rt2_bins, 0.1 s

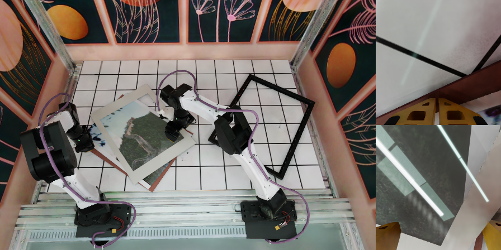R 331 25 18, -13 8 -99, 80 -58 -15, 73. L 272 405 15, 3 -1 -100, 90 43 2, 0. Camera -165 1 948, 50 -1 -87, -2 -100 0

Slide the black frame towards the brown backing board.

0 123 129 128 128 128 124 56 128 128 128 128 128 128 255
